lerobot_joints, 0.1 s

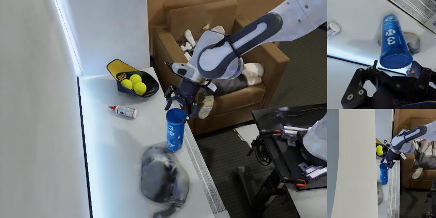R joints -25 14 12 -124 50 150 -93, 628 -97 211, 44 32 -84, -59 81 0, 88. Camera 748 521 973, -8 -65 -75, -99 12 0
{"j1.pos": -25.0, "j2.pos": 13.5, "j3.pos": 12.0, "j4.pos": -124.1, "j5.pos": 50.3, "j6.pos": 150.3, "j7.pos": -93.4, "grip.pos": 100}

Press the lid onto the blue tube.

{"j1.pos": -25.7, "j2.pos": 10.3, "j3.pos": 11.5, "j4.pos": -125.1, "j5.pos": 49.1, "j6.pos": 148.1, "j7.pos": -92.3, "grip.pos": 100}
